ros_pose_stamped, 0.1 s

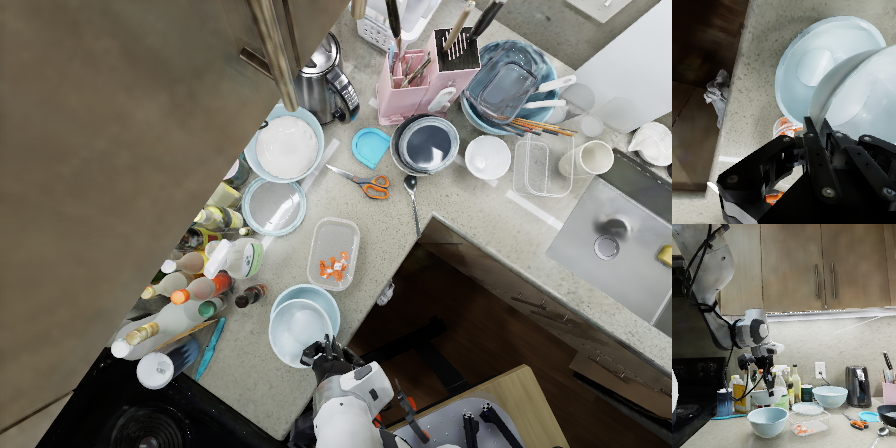R 524 112 193, 25 1 -97, 64 75 17, 5. Camera 718 3 861, 5 -3 -100, -44 -90 0
pose: {position: {x: 0.5240, y: 0.1122, z: 0.1932}, orientation: {x: 0.350, y: 0.928, z: 0.048, w: 0.114}}
gripper: {position: 0.0051}

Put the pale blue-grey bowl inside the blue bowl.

pose: {position: {x: 0.5261, y: 0.1127, z: 0.1897}, orientation: {x: 0.351, y: 0.928, z: 0.047, w: 0.114}}
gripper: {position: 0.0000}
